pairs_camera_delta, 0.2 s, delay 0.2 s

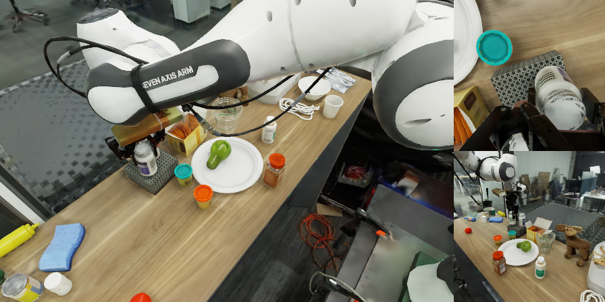R -211 14 673, 0 69 72, -80 44 -42, 47. Camera 644, 0 -66 -75

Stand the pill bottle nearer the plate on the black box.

position x=-1 y=+2 z=+12 rotation rx=+2.2 ry=+1.4 rz=+1.0 grip=-40
